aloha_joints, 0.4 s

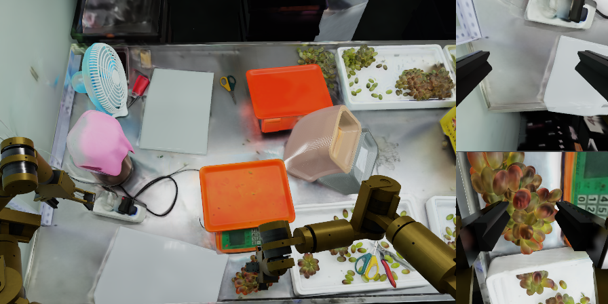R joints -33 97 11 -91 47 105 10, 217 -70 90, 15 4 -99, 99 6 15, 54. L joints 34 48 -62 -115 -79 135 -70, 344 490 234, -1 1 -100, -1 -100 -1, 91. Camera -6 48 1335, 45 0 -89, 4 -100 2
[0.587, 0.846, -1.087, -1.999, -1.372, 2.363, -1.215, 1.00, -0.584, 1.696, 0.190, -1.580, 0.821, 1.829, 0.167, 0.59]

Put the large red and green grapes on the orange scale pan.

[0.587, 0.846, -1.087, -1.999, -1.372, 2.363, -1.215, 1.00, -0.591, 1.694, 0.184, -1.573, 0.815, 1.818, 0.162, 0.59]
